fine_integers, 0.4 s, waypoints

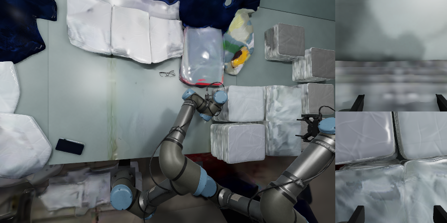R 359 -753 388, 0 0 -100, 99 -13 0, 87. L 532 -436 63, -1 -47 -88, 100 -1 0, 88. Camera 453 196 1081, 1 -23 -97, -1 -97 23
35877,-75251,38759,-23541,-20729,-2,8747,53239,-43613,6335,19596,19404,-4886,8760

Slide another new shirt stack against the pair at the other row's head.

35872,-75253,38746,-23533,-20728,-19,8756,53306,-44326,6108,19584,19437,-4880,8760
